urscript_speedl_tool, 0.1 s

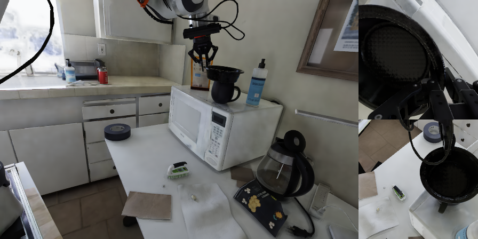R 126 76 835, 28 95 12, -95 25 20, 16. Camera 540, 3 38 93, 100 -9 0

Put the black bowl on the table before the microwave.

speedl(in_tool([0.044, 0.114, -0.086, 0.03, 0.02, 0.17]), a=5)
rq_move(255)
